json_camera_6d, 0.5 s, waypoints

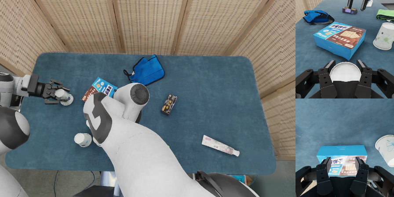R -168 8 803, -44 7 90, -52 80 -31, 50. L -438 -21 857, 86 19 48, 0 93 -36, 45. Camera 873, 2 -36 -93
{"right": {"position": [-0.168, 0.008, 0.803], "rotation": [0.733, 0.603, 0.315, -0.520, 0.795, -0.312], "gripper": 0.050}, "left": {"position": [-0.438, -0.021, 0.857], "rotation": [0.518, -0.311, -0.797, 0.002, 0.932, -0.363], "gripper": 0.045}}

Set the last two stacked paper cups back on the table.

{"right": {"position": [-0.168, 0.009, 0.802], "rotation": [0.734, 0.602, 0.315, -0.517, 0.795, -0.316], "gripper": 0.050}, "left": {"position": [-0.438, -0.020, 0.857], "rotation": [0.522, -0.310, -0.795, -0.001, 0.931, -0.364], "gripper": 0.066}}
